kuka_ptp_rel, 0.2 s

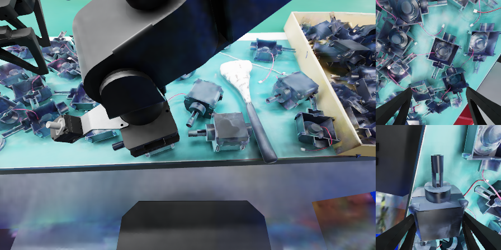R joints -108 -4 108 -117 -93 -7 68, 363 88 54, 14 2 -99, 92 37 14, 60. L joints 121 -60 -119 110 100 -25 -83, 470 277 130, 0 -1 -100, -94 -34 0, 76. Torso joints 180. Base. Camera 219 27 316, 51 -1 -86, 0 -100 0

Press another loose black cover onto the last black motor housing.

R: PTP_REL {A1 -0.22, A2 0.14, A3 -0.18, A4 0.23, A5 -0.27, A6 0.54, A7 0.24}
R: GRIP(72.6)
L: GRIP(75.8)
